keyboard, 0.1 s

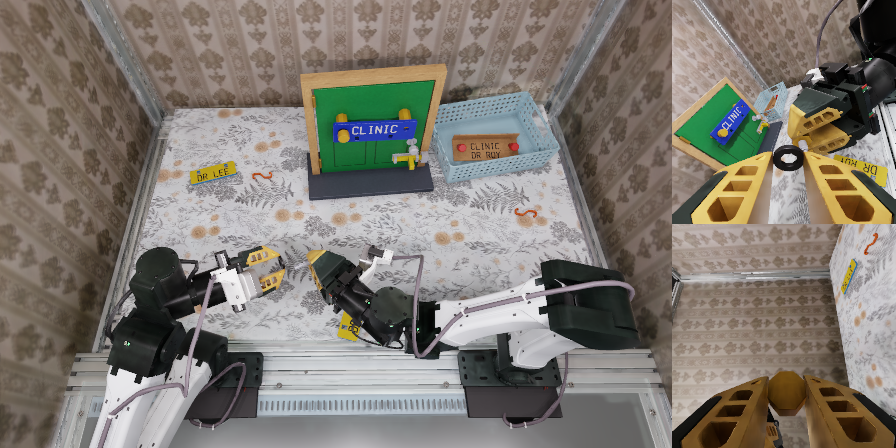R -62 702 325, -72 -2 70, -2 100 0, 24. L -121 658 298, 89 16 43, 30 50 -81, 23. Camera 950, -3 87 49, 100 3 0

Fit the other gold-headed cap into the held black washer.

R> d1 r4 j1 x24 L> x23
